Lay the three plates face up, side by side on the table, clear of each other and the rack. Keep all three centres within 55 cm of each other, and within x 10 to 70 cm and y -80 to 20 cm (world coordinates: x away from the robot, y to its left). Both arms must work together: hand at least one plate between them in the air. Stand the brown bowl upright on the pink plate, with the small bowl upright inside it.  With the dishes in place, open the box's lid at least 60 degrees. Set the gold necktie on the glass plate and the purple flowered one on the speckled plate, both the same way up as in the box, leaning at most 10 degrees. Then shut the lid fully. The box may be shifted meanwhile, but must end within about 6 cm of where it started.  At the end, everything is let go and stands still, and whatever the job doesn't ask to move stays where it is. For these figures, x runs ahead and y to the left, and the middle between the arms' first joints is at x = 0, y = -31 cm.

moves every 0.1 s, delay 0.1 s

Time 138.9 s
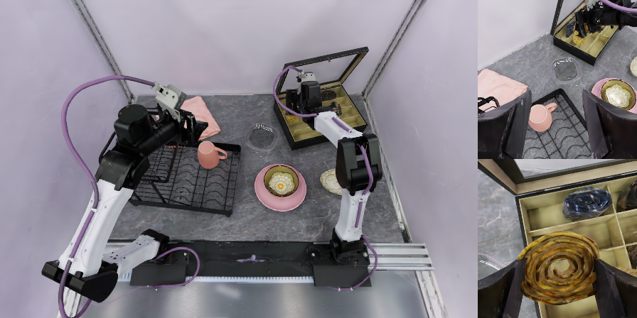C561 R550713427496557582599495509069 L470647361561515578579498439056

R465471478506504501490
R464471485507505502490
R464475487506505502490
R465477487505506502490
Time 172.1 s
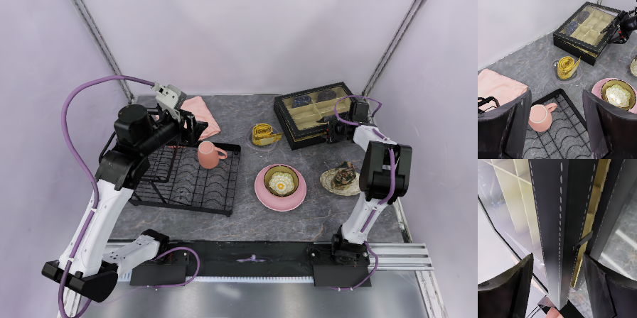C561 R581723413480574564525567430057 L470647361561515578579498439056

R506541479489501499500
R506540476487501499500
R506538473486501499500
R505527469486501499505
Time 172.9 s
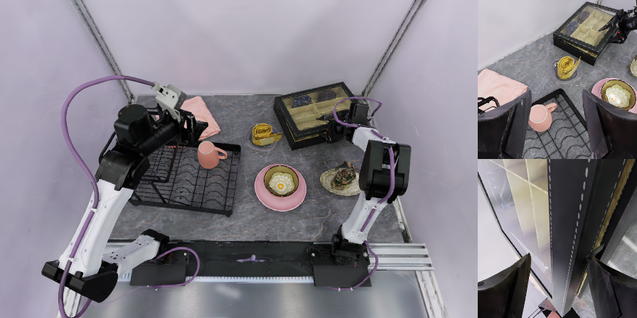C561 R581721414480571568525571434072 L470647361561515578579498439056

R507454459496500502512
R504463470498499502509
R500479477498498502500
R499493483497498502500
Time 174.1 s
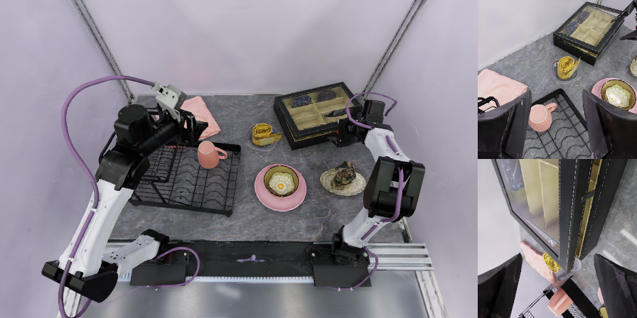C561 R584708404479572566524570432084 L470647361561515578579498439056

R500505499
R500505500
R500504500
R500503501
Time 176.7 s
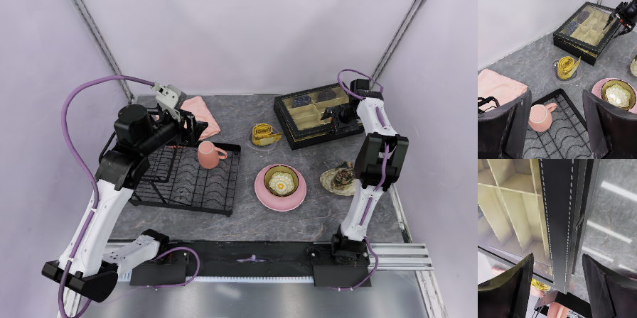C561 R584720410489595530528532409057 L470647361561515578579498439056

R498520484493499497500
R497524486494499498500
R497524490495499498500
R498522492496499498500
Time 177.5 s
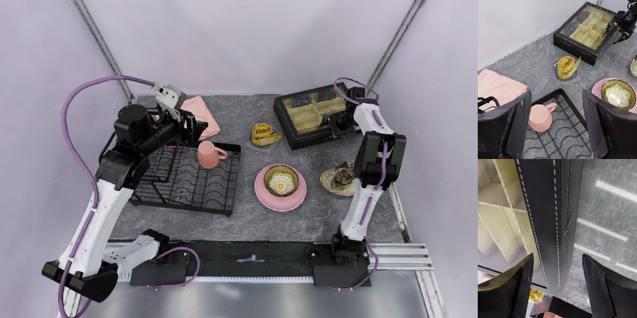C561 R584727410489594531528533410057 L470647361561515578579498439056

R499537484492499497500
R499537481490499497500
R500536481489499497500
R500536481488500497500
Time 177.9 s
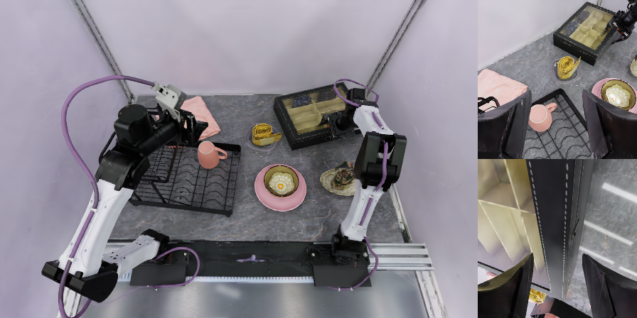C561 R584728410488593534528536411056 L470647361561515578579498439056

R500536480488500497500
R500520479490500498500
R500504477492500498500
R500490476494500499504
R501476474497500500500
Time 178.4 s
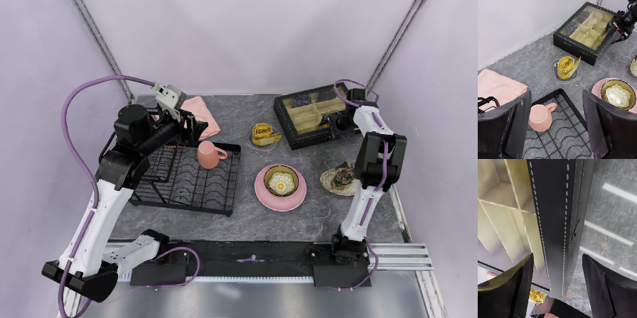C561 R584728410488593535528536411057 L470647361561515578579498439056

R501469474504500502511
R499462478513499503509
R500459485521499505514
R500458495527499506509
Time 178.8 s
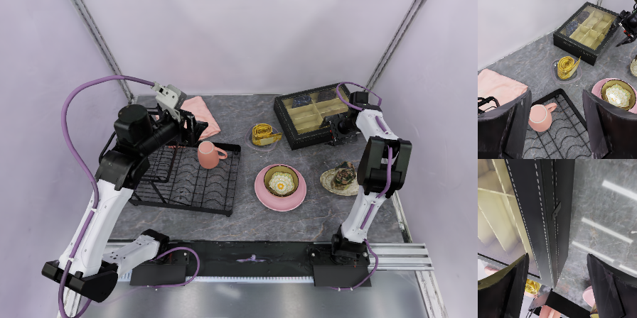C561 R584723402486591538527540413070 L470647361561515578579498439056

R499459502530499506514
R498460505532498506509
R498466507525498505506
R498470509518498503500
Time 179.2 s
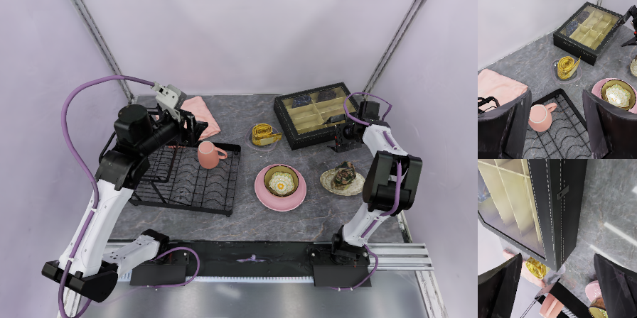C561 R585716400481579558524561424084 L470647361561515578579498439056

R498476510512499502500
R497482505507499501500
R497486502505500501500
R497488500503500501500
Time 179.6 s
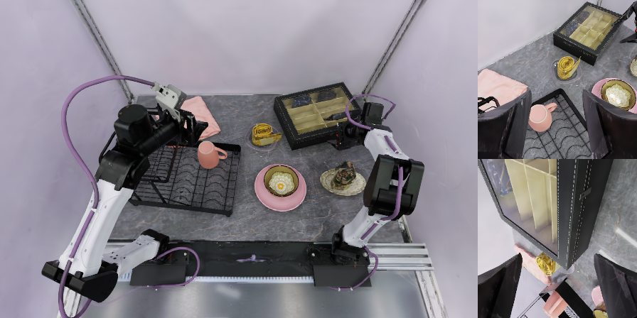C561 R585712403480574564524567430084 L470647361561515578579498439056

R497489499503500501500
R498491499
R498495499
hold
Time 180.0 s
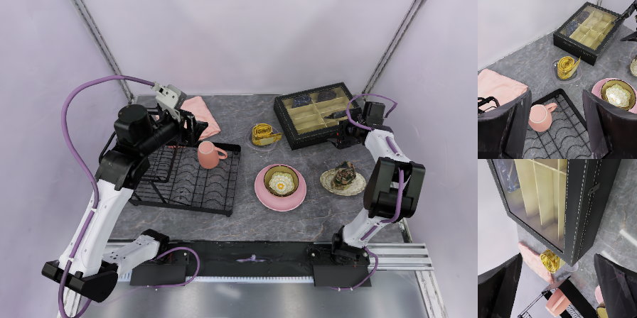C561 R584709403480572566523569432084 L470647361561515578579498439056

R500503499
R500503499
R501503499
hold
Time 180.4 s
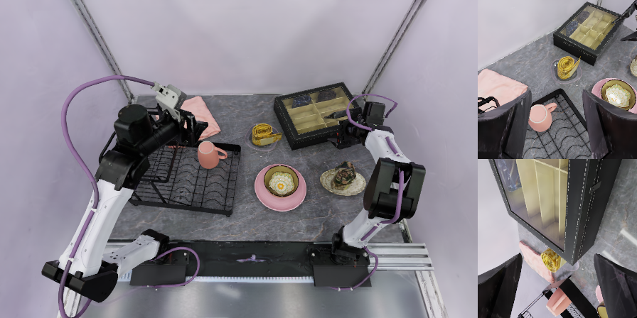C561 R584709403480572566523569432084 L470647361561515578579498439056

hold
hold
hold
hold
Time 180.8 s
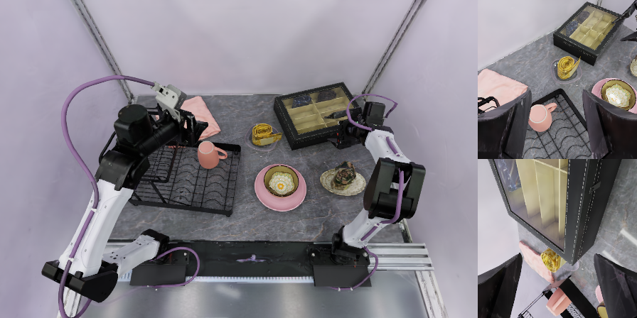C561 R584709403480572566523569432084 L470647361561515578579498439056

hold
hold
hold
hold
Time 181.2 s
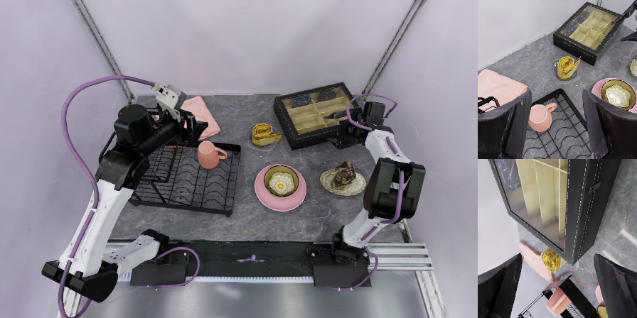C561 R584709403480572566523569432084 L470647361561515578579498439056

hold
hold
hold
hold
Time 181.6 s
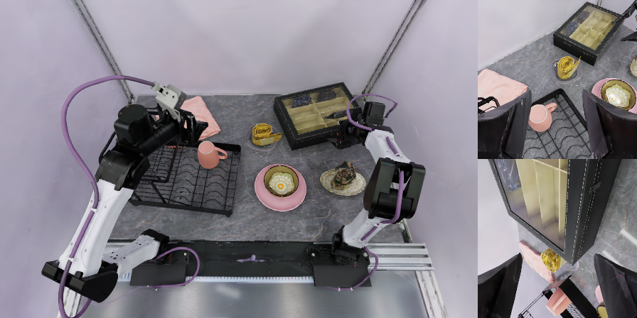C561 R584709403480572566523569432084 L470647361561515578579498439056

done
